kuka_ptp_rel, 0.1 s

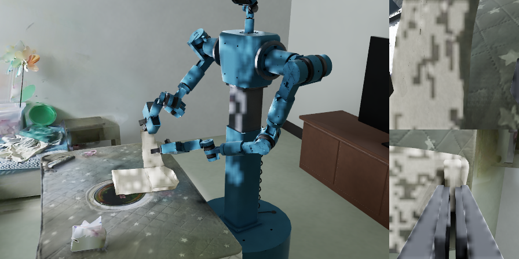R joints 138 -94 23 80 21 -142 -116, 404 -329 164, 0 -68 -73, -10 -73 68, 3. L joints -86 -115 150 -52 101 14 -65, 386 -235 61, 58 -75 -31, -80 -46 -39, 71. Torso joints 201. Base. Camera 1181 1498 877, -48 -81 -34, -86 51 0

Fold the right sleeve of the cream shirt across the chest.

R: PTP_REL {A1 0.39, A2 -0.72, A3 -0.43, A4 -1.04, A5 0.14, A6 -0.17, A7 -0.01}
R: GRIP(0.0)
L: PTP_REL {A1 -1.96, A2 -0.05, A3 0.67, A4 1.71, A5 0.99, A6 0.31, A7 -3.06}
L: GRIP(71.7)
